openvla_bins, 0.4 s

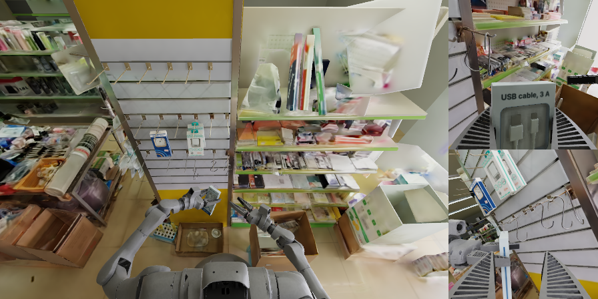R 67 312 1170, -75 -45 48, 59 -12 80, 77. L -61 287 1229, 73 -5 68, 60 52 -61, 89. Camera 2311, 0 -70 -72

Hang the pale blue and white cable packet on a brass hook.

172 138 120 128 128 128 234 86 84 83 151 118 91 176
